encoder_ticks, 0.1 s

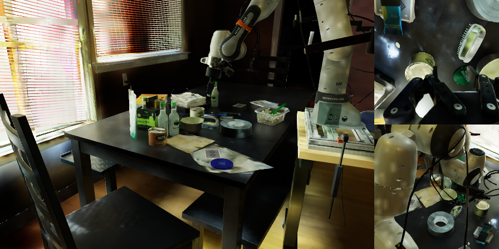R joints -9 19 5 -131 2 160 -17, 571 -33 146, 16 4 -99, -20 98 1, 55. Camera 200 1341 478, 32 -89 -32, -94 -34 0
1946,2269,2103,554,2075,3867,1855,55

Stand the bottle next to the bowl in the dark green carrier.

1984,2254,2101,559,2067,3860,1906,56
